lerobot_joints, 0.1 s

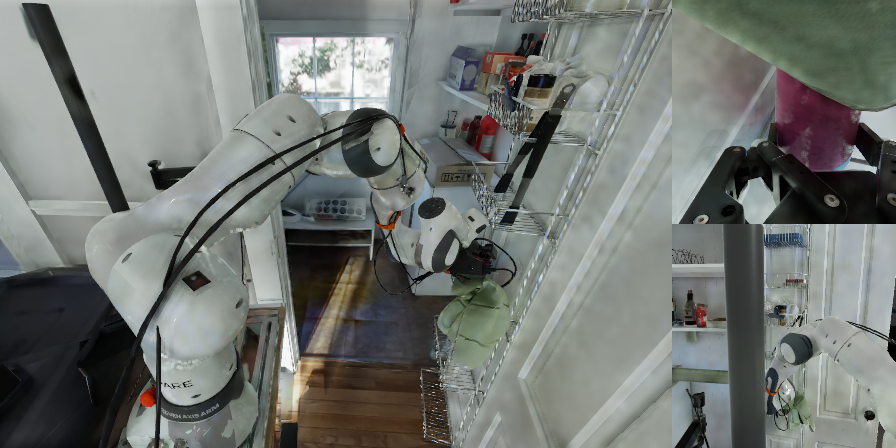R joints 48 60 -18 -96 0 197 -11, 687 416 1, 66 25 -71, -68 62 -40, 73. Camera 192 -282 592, 6 84 -53, 100 -6 0
{"j1.pos": 47.5, "j2.pos": 59.8, "j3.pos": -18.4, "j4.pos": -95.9, "j5.pos": -0.2, "j6.pos": 196.8, "j7.pos": -10.6, "grip.pos": 83}

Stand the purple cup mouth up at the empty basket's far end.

{"j1.pos": 47.7, "j2.pos": 58.8, "j3.pos": -19.1, "j4.pos": -98.7, "j5.pos": -2.5, "j6.pos": 203.6, "j7.pos": -13.5, "grip.pos": 37}
